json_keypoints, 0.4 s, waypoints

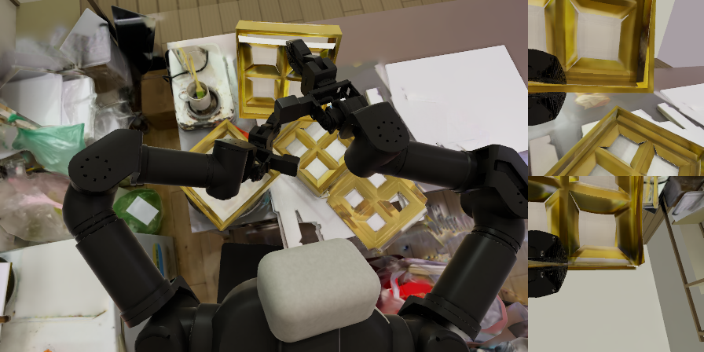R 635 34 469, 84 46 -29, 34 -1 94, 2. L 546 41 246, 78 -38 -49, -53 0 -85, 8. Camera 155 69 1102, 23 1 -97, 5 -100 0
{"right": {"points": [534.1, -21.4, 504.2, 631.0, 34.0, 458.7, 638.3, 33.8, 479.4]}, "left": {"points": [451.6, 86.1, 305.0, 538.1, 40.7, 234.0, 552.9, 40.6, 257.5]}}

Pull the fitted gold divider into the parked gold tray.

{"right": {"points": [522.0, -21.6, 509.4, 621.1, 34.4, 470.2, 626.8, 34.2, 489.4]}, "left": {"points": [451.5, 86.2, 304.9, 540.2, 40.8, 237.2, 550.8, 40.7, 254.2]}}
